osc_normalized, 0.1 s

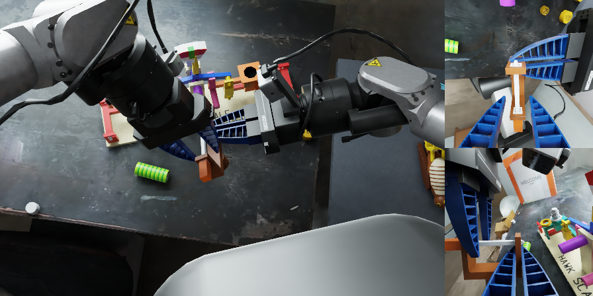R 369 -28 138, 8 98 -16, 91 -14 -38, 8. L 327 -9 177, -40 -38 -83, 3 -92 40, 35. Camera 126 7 869, 28 -7 -96, -23 -97 0

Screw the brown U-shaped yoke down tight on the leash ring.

[0.000, 0.000, 0.000, 0.000, 0.000, 0.000, 1.00, -0.008, -0.010, -0.021, 0.000, 0.000, 0.000, 0.29]
